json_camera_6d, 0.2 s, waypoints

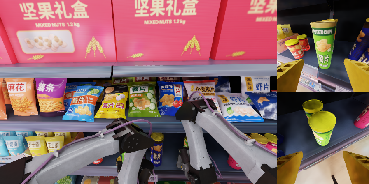R 287 381 688, 37 26 89, 89 17 -42, 92. L -45 340 680, -28 -23 93, 96 -10 26, 92. Camera 385, -2 -91 -40
{"right": {"position": [0.287, 0.381, 0.688], "rotation": [0.258, -0.951, 0.169, 0.891, 0.167, -0.422], "gripper": 0.092}, "left": {"position": [-0.045, 0.340, 0.680], "rotation": [-0.035, -0.968, -0.249, 0.960, -0.102, 0.262], "gripper": 0.092}}

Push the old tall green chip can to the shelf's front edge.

{"right": {"position": [0.288, 0.382, 0.688], "rotation": [0.254, -0.952, 0.172, 0.893, 0.163, -0.418], "gripper": 0.093}, "left": {"position": [-0.039, 0.325, 0.673], "rotation": [-0.060, -0.960, -0.272, 0.954, -0.135, 0.266], "gripper": 0.093}}
